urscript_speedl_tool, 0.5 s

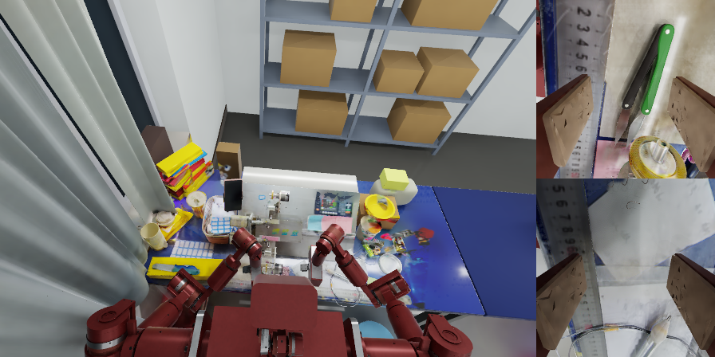R 219 1123 396, -1 100 0, 10 0 99, 49. L -21 1135 403, 0 100 8, -10 -8 99, 46. Camera 1179, 2 77 64, 100 -3 0

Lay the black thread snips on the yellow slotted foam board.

speedl(in_tool([0.000, 0.000, 0.000, 0.00, 0.00, 0.00]), a=5) # right
rq_move(90) # right
speedl(in_tool([-0.017, 0.026, 0.041, 0.01, -0.19, 0.35]), a=5) # left
rq_move(129) # left
